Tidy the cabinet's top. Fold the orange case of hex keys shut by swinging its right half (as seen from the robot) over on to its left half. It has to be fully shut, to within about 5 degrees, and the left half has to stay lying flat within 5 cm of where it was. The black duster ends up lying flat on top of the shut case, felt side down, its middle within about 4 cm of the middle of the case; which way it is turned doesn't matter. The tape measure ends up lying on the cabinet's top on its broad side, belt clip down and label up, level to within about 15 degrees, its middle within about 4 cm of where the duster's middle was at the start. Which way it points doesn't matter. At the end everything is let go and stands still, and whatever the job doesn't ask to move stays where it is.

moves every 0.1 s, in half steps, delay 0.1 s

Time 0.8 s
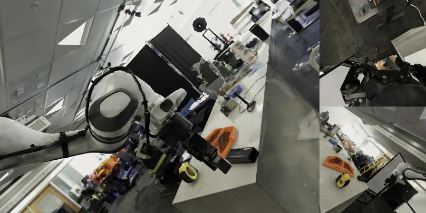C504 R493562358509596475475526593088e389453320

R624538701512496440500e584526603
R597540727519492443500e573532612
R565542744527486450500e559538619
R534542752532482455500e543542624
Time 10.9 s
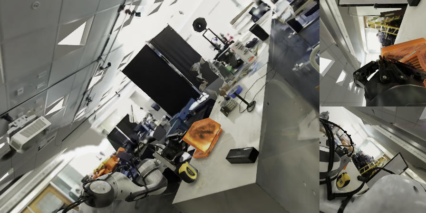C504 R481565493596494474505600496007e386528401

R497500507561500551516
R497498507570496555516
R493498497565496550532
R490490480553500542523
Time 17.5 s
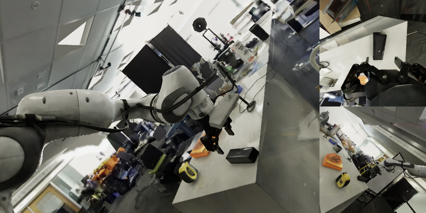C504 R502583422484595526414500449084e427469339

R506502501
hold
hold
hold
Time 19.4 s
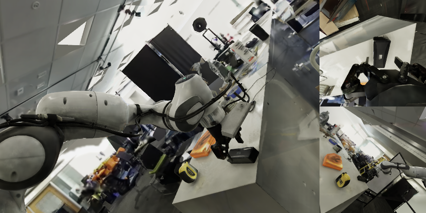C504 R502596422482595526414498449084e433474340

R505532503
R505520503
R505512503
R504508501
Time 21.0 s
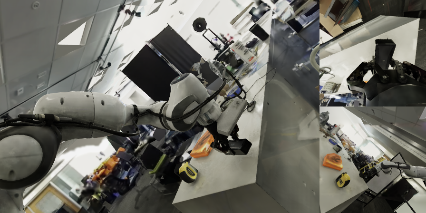C504 R505588426489595528410502457049e430472342

R449430671499562506490
R455468684499564506490
R470488686501566504490
R483496689501568504490
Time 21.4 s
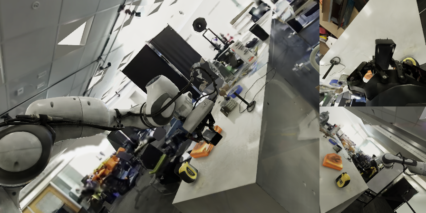C504 R496576450497595530401501485049e423470349

R490498692501570504490
R492498695501570504490
R495496699502570502490
R493498699500568502490
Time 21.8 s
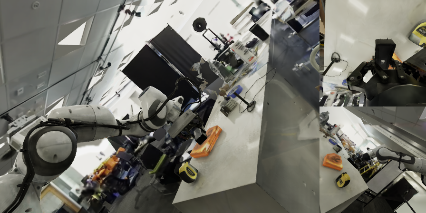C504 R490575478507595530402501518049e422478364

R497526670499558504490
R504554642499550504490
R518566590498534502490
R528566547498522502490
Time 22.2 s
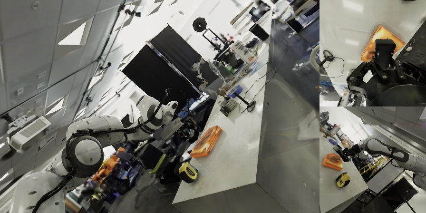C504 R484580504514595529410500544049e420494380

R530550518498514502490
R527532505498510502490
R521518502498508502490
R513512504498508502490
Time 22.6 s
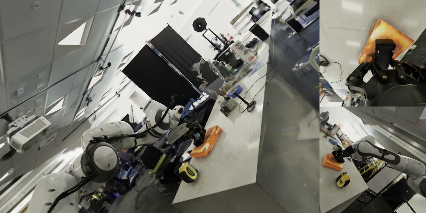C504 R487587506515595528412500547049e421503385

R511512502498508502490
R510512500498508502490
R508512500498506502490
R508510500500506502490
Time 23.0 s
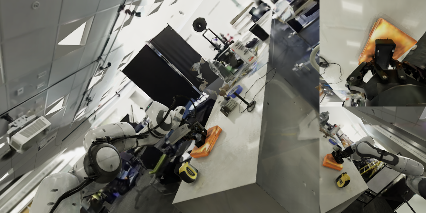C504 R487590506515595527412501547049e421504385

R508506500500506502490
R509502502500506502490
R508500500500506502490
R508500500500506502490
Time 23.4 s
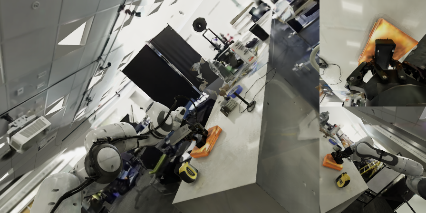C504 R487591506515595527412501547049e421505385

R508500500500506502490
R508500500500506502490
R506500501
hold
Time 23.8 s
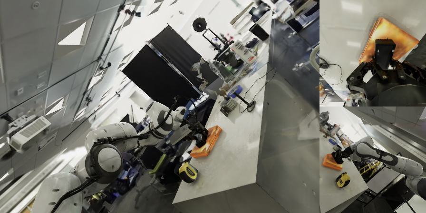C504 R488590506516595527413500549049e421506385

hold
R496500499
R495500497
R496500499
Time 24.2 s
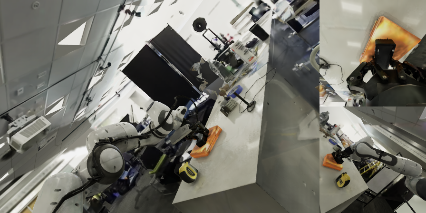C504 R489591506516595527413500550049e422506386

hold
hold
hold
hold
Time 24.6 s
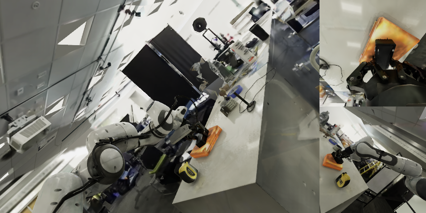C504 R488591506515595527413500550049e422506386

R500500498500500500539
R500500498500500500539
R496468493497508507539
R494434489495516513532
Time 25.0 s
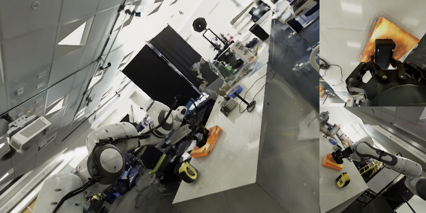C504 R488590506515595527414500550060e422506385

R471420457491544535523
R447416427486570554514
R425438401483586569505
R416458386480594575500
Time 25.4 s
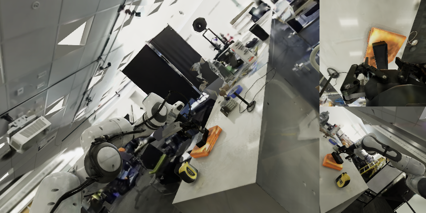C504 R484580498500598517434487574088e423502383

R410480377479596578500
R405496370479598578500
R400504367477598578500
R395506364477600578500
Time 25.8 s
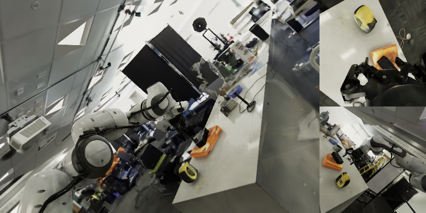C504 R474579483469594515485479597088e425494376

R399504371478592572500
R406502376478584564500
R418500396484568550500
R432498414487556539500
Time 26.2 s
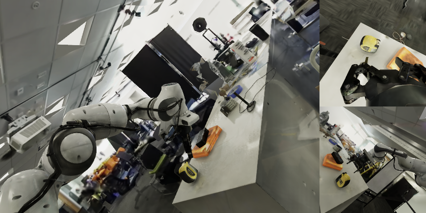C504 R463581468446581523531493595088e426484367

R452494442492538522500
R468494464496524511500
R480492482498516502500
R486492491500512500500
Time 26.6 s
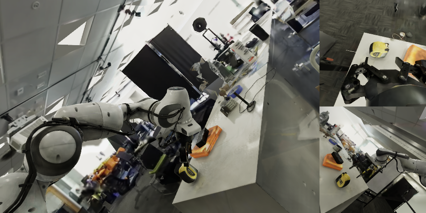C504 R458581461441577526541500591088e425479362

R491494494502512500500
R495496493502512500500
R494498491500508500500
R494500489
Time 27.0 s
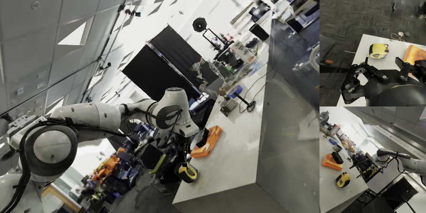C504 R457580462443577529545500589088e424477361

R496502491
R499504494
R502504498
R504502501
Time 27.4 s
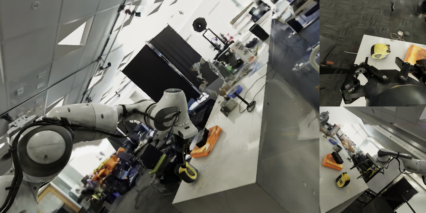C504 R456580460443577530547501589088e423476360

R503502504
R503500504
R501500504
R501500504
R501500504
R501500504
R501500504
R492512512502508500500
R481522518502518500500
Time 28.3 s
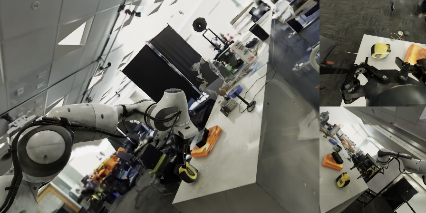C504 R456580460443577530547500588088e423476360

R475534517500518500500
R467540511498512500500
R467538507498506500500
R471534506
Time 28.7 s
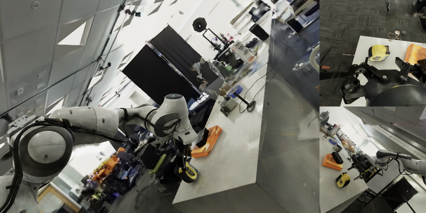C504 R454584464445576534552499585088e422476361

R472534504
R472534504
R472534504
R473536506
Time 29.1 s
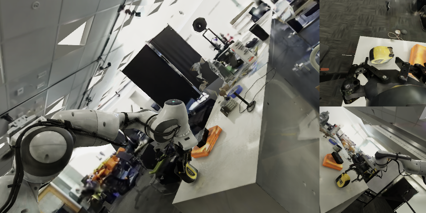C504 R449588464445576534553500585088e421476362

R471538510
R472540514
R475540517
R477538519
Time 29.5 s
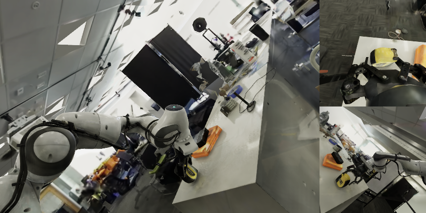C504 R446592466445577534554501584088e420477363

R484530513
R490520510
R495512507
R497506505
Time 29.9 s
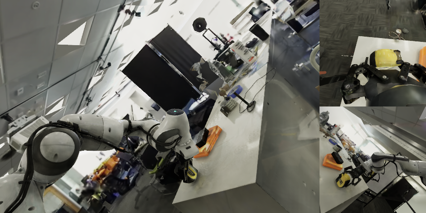C504 R444595467446577534554501584088e421478365

R497506505
R497506505
R497506505
R498506502
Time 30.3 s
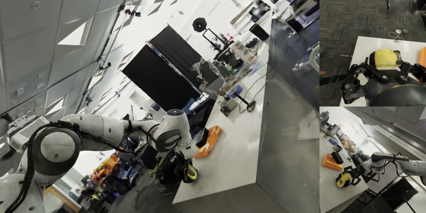C504 R444596468446577534554500584088e421478365

hold
hold
hold
hold
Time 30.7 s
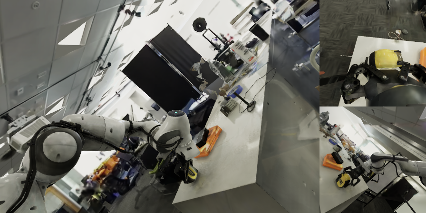C504 R444597468445576535554500584088e421479365

hold
hold
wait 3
R500498500500500500460
R500498500500500500460
